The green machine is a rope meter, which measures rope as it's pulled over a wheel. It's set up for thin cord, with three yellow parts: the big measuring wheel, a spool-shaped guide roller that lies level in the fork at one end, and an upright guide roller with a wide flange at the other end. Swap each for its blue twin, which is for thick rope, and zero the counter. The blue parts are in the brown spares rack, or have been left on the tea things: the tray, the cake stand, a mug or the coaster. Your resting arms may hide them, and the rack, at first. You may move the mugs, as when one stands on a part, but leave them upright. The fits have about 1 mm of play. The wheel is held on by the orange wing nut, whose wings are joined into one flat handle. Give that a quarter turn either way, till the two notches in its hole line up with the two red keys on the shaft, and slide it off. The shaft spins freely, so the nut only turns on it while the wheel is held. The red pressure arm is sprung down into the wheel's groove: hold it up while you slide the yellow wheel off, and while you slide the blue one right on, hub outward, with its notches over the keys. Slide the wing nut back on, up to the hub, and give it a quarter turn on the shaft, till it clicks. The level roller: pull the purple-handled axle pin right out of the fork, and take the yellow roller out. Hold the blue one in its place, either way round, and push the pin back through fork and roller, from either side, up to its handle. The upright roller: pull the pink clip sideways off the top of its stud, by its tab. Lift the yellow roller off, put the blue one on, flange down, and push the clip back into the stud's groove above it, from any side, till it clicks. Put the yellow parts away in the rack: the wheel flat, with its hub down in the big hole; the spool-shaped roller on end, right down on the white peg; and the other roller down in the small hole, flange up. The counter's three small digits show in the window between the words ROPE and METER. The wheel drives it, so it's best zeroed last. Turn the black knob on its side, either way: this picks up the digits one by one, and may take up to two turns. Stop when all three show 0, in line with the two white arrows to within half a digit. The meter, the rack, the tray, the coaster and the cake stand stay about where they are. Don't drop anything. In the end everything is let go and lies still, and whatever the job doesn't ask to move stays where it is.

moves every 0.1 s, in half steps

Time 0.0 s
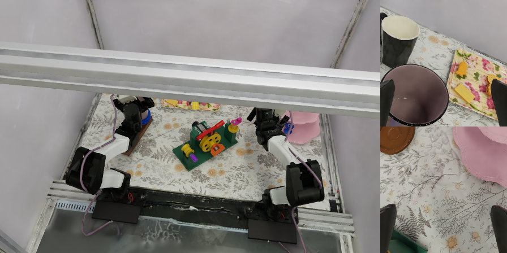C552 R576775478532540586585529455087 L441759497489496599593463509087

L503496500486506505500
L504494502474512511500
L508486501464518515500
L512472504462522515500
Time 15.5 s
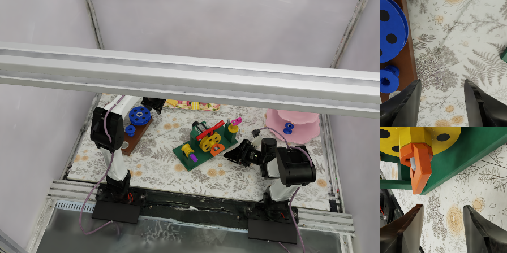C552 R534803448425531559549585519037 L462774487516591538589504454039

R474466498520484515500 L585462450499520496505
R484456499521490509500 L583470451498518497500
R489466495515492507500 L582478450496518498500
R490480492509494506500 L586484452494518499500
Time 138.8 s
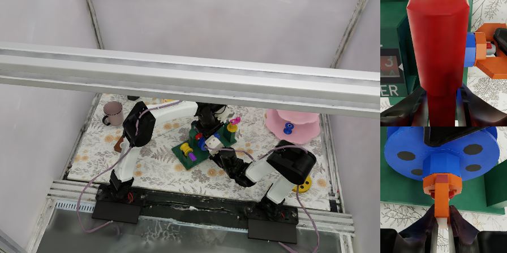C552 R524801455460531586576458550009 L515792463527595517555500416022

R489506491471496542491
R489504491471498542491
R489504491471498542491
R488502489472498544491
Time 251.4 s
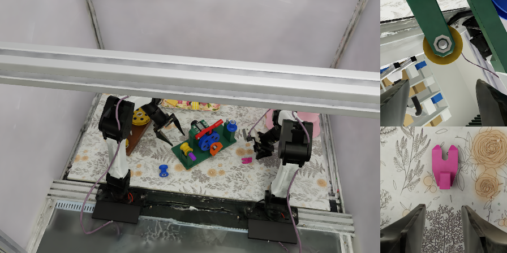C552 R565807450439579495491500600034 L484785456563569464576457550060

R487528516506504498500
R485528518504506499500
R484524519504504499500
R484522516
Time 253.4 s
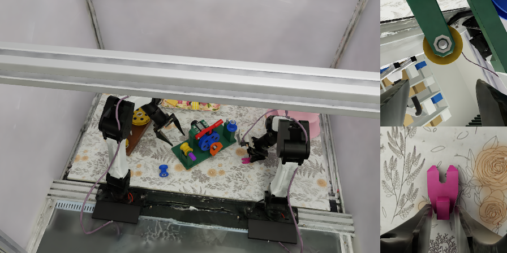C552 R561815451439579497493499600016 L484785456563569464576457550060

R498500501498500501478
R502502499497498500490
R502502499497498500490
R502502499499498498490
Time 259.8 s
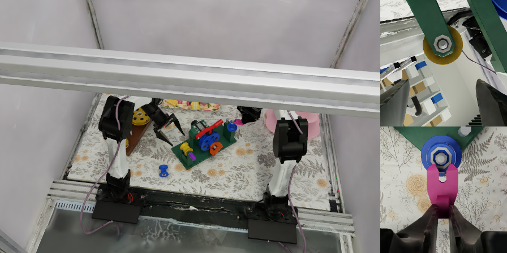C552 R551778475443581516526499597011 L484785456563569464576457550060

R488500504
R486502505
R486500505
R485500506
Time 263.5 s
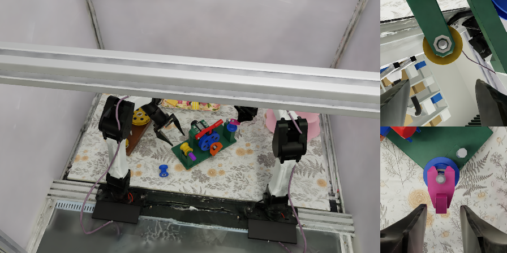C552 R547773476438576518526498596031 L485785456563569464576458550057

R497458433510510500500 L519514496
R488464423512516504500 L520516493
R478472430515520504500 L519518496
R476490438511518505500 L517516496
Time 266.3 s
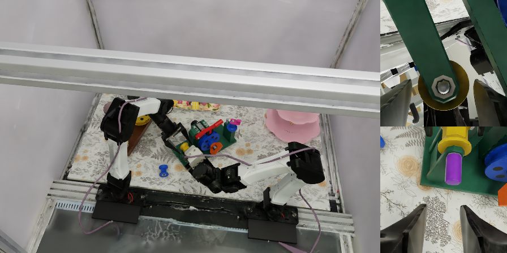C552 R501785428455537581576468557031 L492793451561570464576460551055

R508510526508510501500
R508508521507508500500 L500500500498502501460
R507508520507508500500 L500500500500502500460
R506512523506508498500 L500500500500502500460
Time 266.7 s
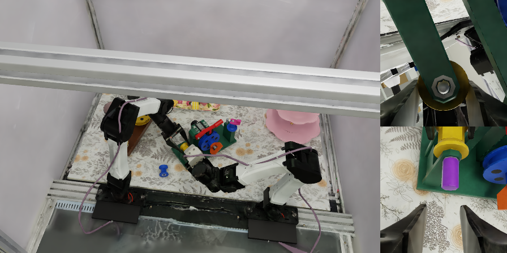C552 R500786430456536582577468555031 L492793451561570464576460551039

R506516523506508498500 L501500502500502500461
R508514521504506499500 L501500502500502500461
R507508517504506499500 L501500502500502500461
R506504513
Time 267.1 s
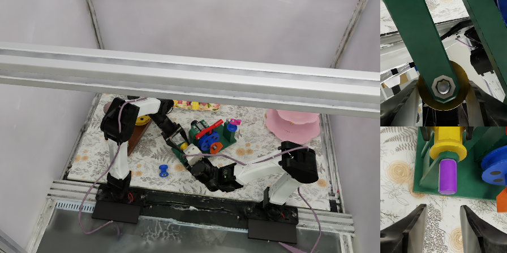C552 R500788432458536583578467554031 L492793451561570464576459551039

R506504508
R507504507
R507502507
R507502507
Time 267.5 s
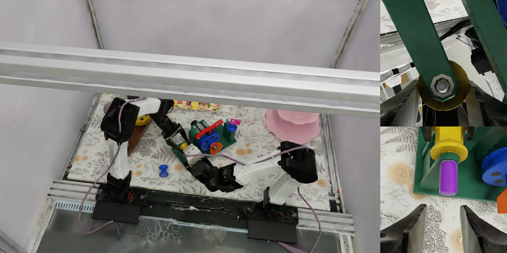C552 R500788432458536583578467554031 L492793451561570463576459550039

R507502507
R506502505
R508500504
R507498503
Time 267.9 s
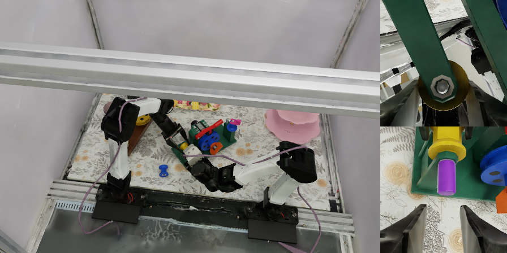C552 R501789432459535584578466553031 L492793451561570463577460550039

R504498502
hold
hold
hold
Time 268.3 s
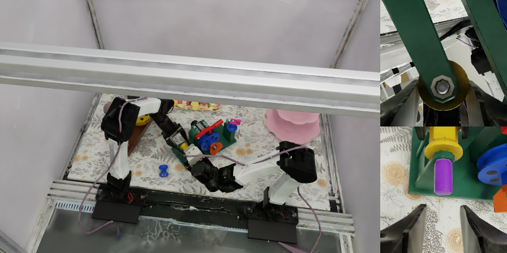C552 R501789433459535585578466552031 L492793451561570463577460550039

hold
R488504514
R480508524498498501500
R475508527
R470506523497494502500
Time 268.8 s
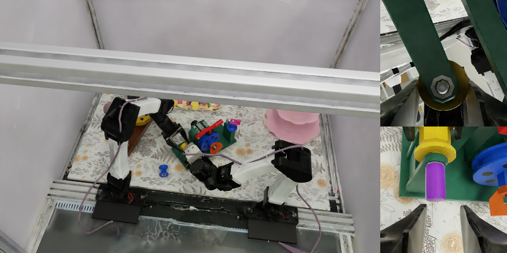C552 R502791437463536586579463549031 L492793451561570463577460550039

R464498518498492504500
R462494515497492507500
R462492515499492508500
R463488514499492508500
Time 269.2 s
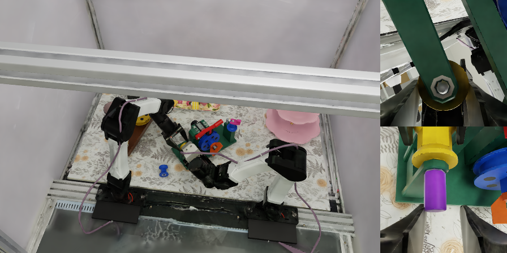C552 R501793439464536586578462549031 L492793451561570463577460550039

R465488513499492508500
R467488509499492508500
R469488507497494507500
R469490507497494507500
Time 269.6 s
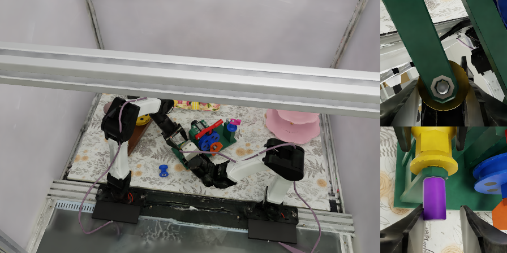C552 R500794441464536586579462549031 L492793451561570463577460550039

R470488506497494507500
R472490502497494507500
R473486500497492507500
R473486500499492508500
R473486500499492508500
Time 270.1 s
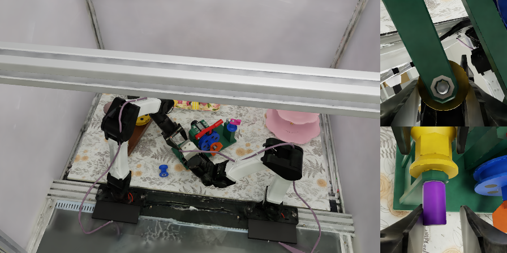C552 R500794442464536586578462549031 L492793451561570463577460550039

R473486500499494508500
R477488499497494507500
R483490500498496504500
R492498499498498501468
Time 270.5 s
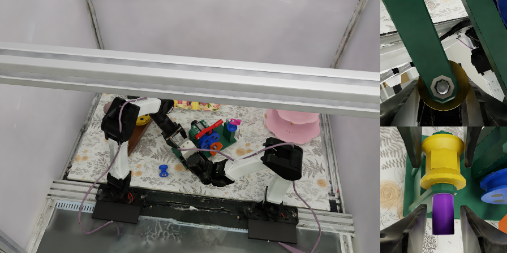C552 R497792442461536585578465551026 L492793451561570463577460550039

R499502498498500501468
R502502499500500500480
R502504499500500500482
R502504499500500500482
R502504499500500500482
R502504499
R502504499
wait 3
R502504499
R502504499
hold
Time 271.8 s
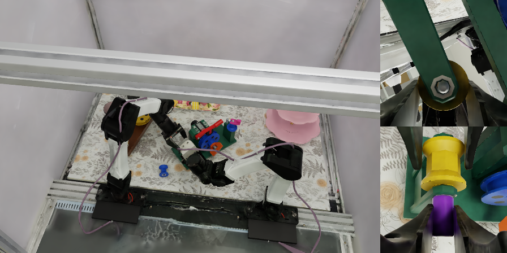C552 R496792442461536585578465551018 L492793451561570463577460550039

hold
hold
hold
hold
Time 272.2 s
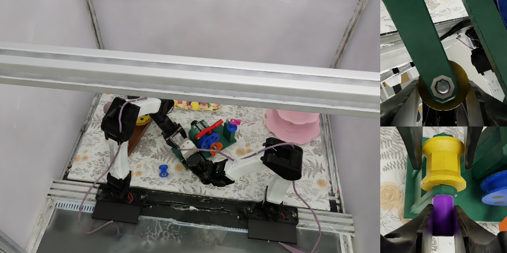C552 R496792442461535585579465551018 L492793451561570463577460550039

hold
R506504491
R512504482
R517504479
R523504474
R529506468497502495490
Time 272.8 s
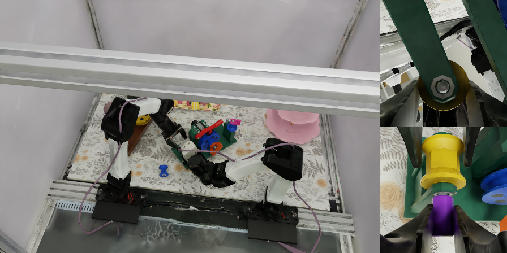C552 R497792441460534585579466551018 L492793451561570463577460550039

R532506463497504495490
R534506461495504493490
R535506463495502493490
R535506463495500493490
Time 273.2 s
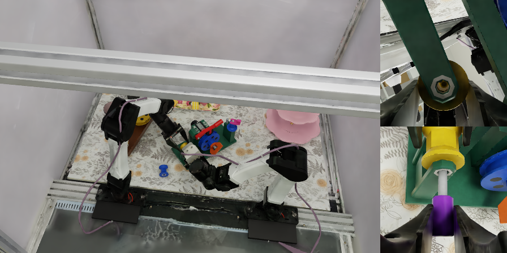C552 R500792437461534586580466550018 L492793451561570463577460550039

R535506463497500492490
R535506463497502492490
R535506466498502494490
R534504464498500494490
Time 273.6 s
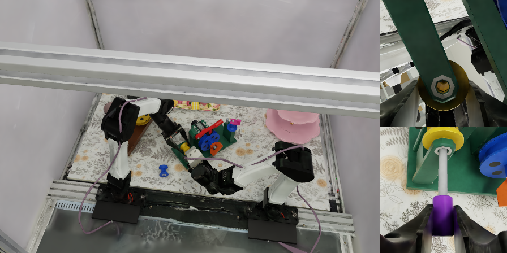C552 R503792432461534585580466550018 L492793451561570463577460550039

R531504468498500494490
R529504472498500494490
R524502476498500494490
R524502476
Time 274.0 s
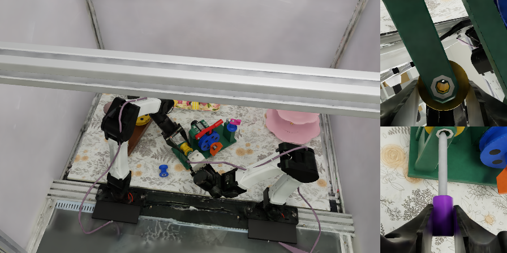C552 R505793428460535585579466551018 L492793451561570463577460550039

R524500478
R525498480
R525494490
R524490496
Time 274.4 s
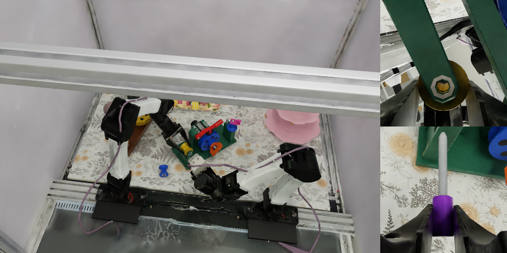C552 R505794425459537583577466554018 L492793451561570463577460550039

R524488503503506498490
R521488505504506499490
R521488505506506498490
R518488505506506498490
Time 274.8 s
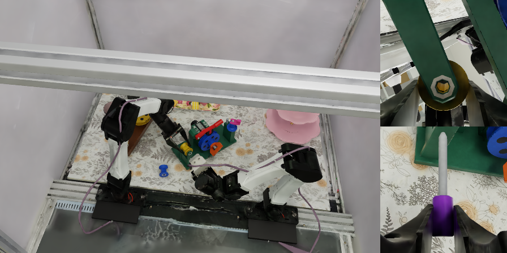C552 R506794425459537583578466553018 L492793451561570463577460550039

R515488504506504498490
R512492504
R508496501
R506500501
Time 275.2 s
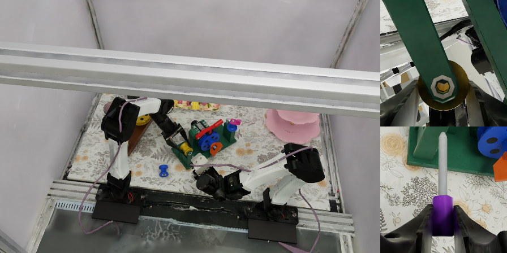C552 R508792425461536585579465551018 L492793451561570463577460550039

hold
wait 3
L498488497498498501490
L495476493495500503490
L494460492
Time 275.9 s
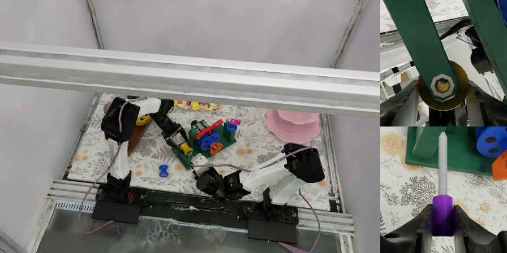C552 R508792425461535585579465551018 L492792451561570463577460550039

L493446490
L487434499504500502490
L483422507511498502490
L462430519526502509490
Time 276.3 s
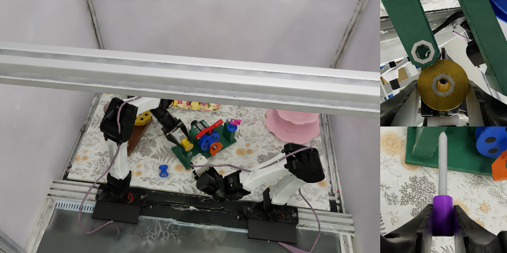C552 R508793425461535585578464551018 L493784452561571463577460550039

L441448524539504517490
L421472526544506525490
L411486526545506529490
L410492529549508532490
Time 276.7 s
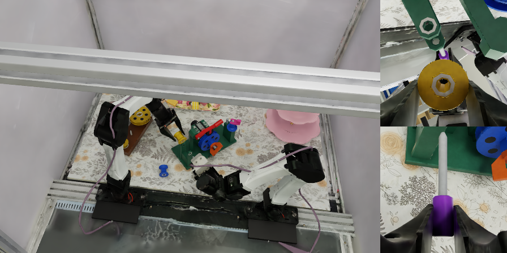C552 R508793425461535585578464551018 L485779456555581477580457541039

L409494534552508532490
L410494536552510532490
L410494539553510531490
L408498540555510532490
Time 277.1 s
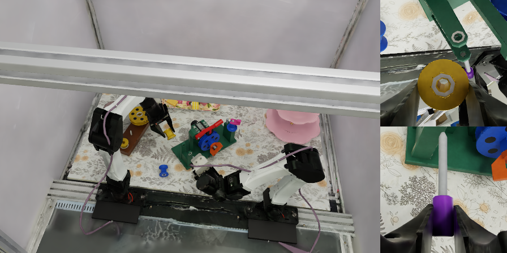C552 R508793425461535585578464551018 L474778461544590494587460530039

L408498543555510532490
L408504543555508532490
L407512546553508534490
L407518546553508534490
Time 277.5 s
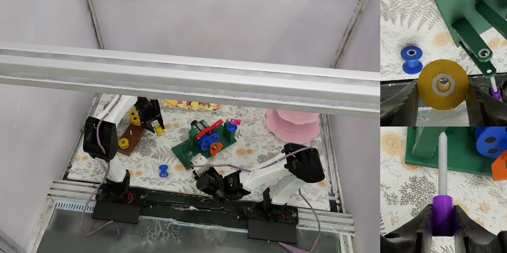C552 R508793425461535585578464551018 L463777465533593514592465518039

L408516550554508535490
L408514553556508534490
L410512556559508535490
L409512559559508535490
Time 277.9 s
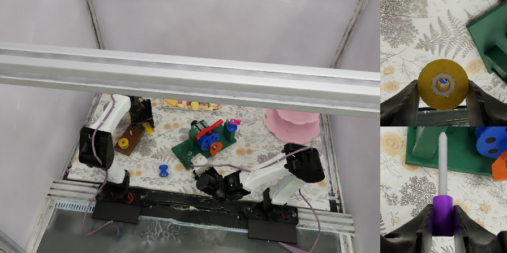C552 R508792425461535585578465551018 L452779470523591534596473508039

L411512560559508535490
L411510565559506535490
L411508568561506535490
L412508567561506535490
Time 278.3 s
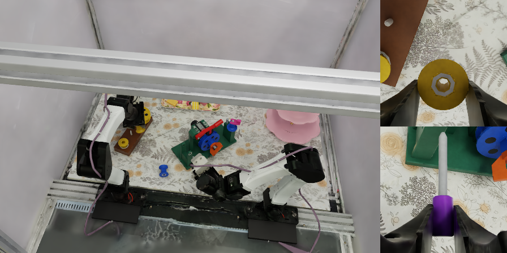C552 R508792425461535585578465551018 L442782474515585550598482501039

L415504567560506533490
L434494559551504528490
L447496557546504524490
L458500554541504520490
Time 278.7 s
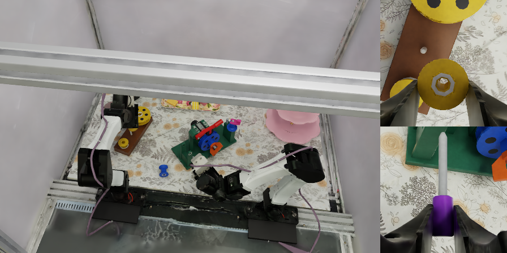C552 R508792425461535585578465551018 L433786479509574566600493494039

L458506549538502520490
L464500540530500515490
L474494533526498513490
L480492527521496509490
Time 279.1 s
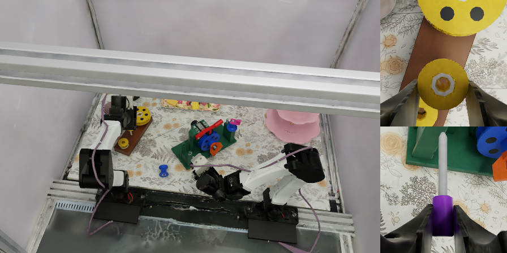C552 R508792425461535585578465551018 L431789482507570571600498492039

L482498520516496508490
L483506514513496508490
L483508514512496506490
L484512512510494508490
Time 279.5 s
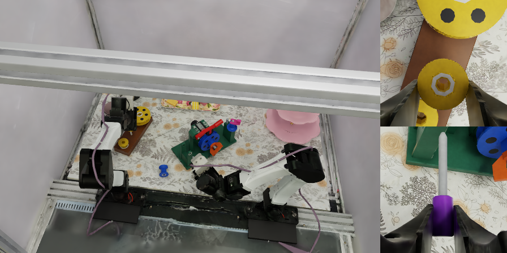C552 R508792425461535585578465551018 L431791482508569572600498492039

L484506512510494508490
L483500514510494508490
L482498515510494508490
L480496514510494508490
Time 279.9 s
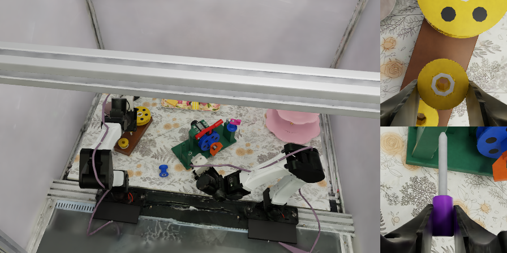C552 R508792425461535585578465551018 L430792482507569572600498492039

L482498513510494508490
L482498513509494506490
L485498510509496506490
L490494510508498504490
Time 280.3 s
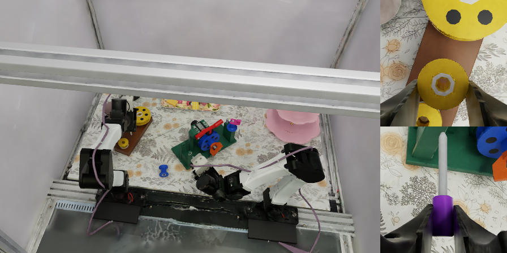C552 R508793425461536585578465551018 L429792483505567574600500493039

L493494507505498504490
L495494503
L498496501
hold
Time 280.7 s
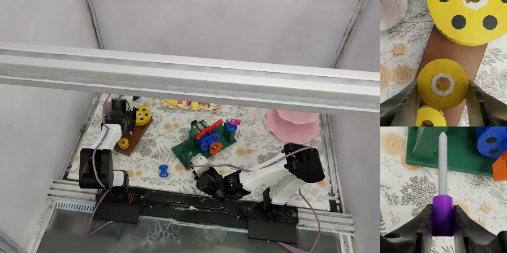C552 R508793425461536585578465551018 L428792484503566575600502494039

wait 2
L502502503502500499490
L505506507504500499490
L505514507
L505522504
L503526500
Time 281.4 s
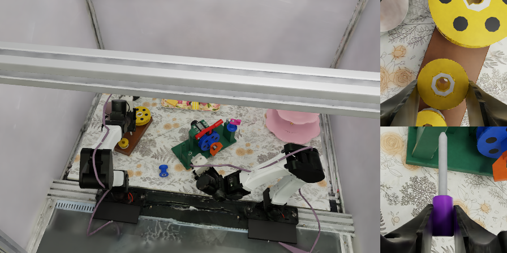C552 R508793425461536585578465551018 L428793484503564577600502494039

L503524500
L503524500
L504524502
L504524502
